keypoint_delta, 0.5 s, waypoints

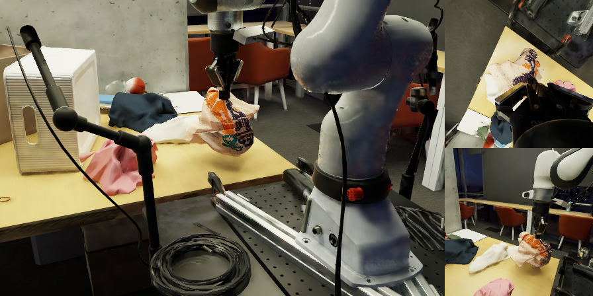R 5 307 1134, -1 100 1, -57 0 -82, 10. Camera 515, 0 38 93, 100 0 0

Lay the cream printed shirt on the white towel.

R478430541507500475501500521
